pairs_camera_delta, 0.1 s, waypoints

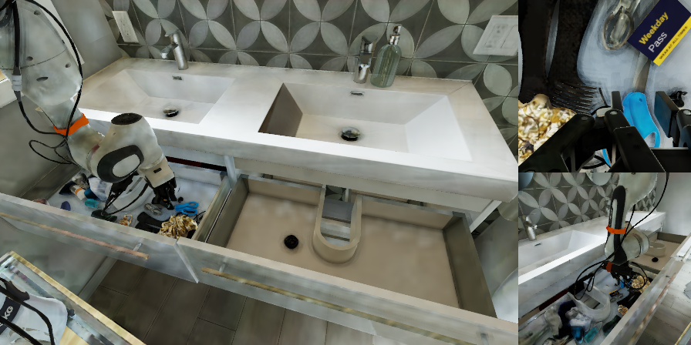R -300 104 867, 7 70 71, 9 -71 70, 34. Camera 450, -6 -70 -71

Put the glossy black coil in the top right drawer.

position x=+8 y=+14 z=+16 rotation rx=+0.0 ry=-1.0 rz=-0.8
